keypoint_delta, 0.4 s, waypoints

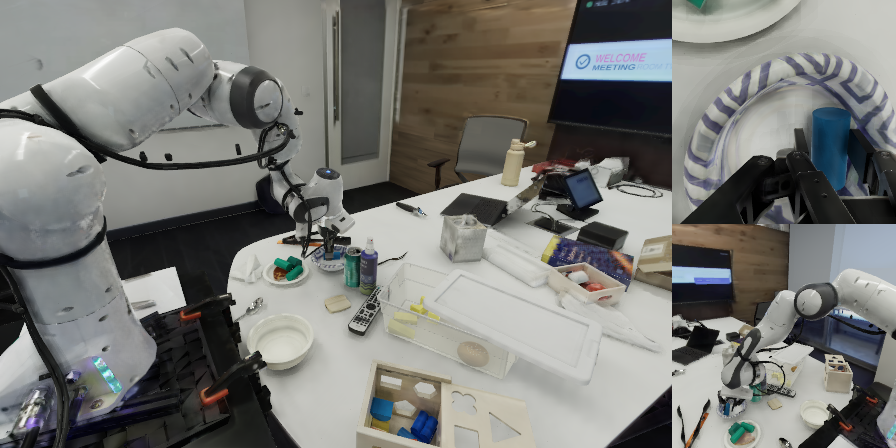R -29 596 993, -2 95 30, -4 -30 95, 35. Camera 628, 0 43 90, 100 1 0

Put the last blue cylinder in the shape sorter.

R505509506499499507500501498
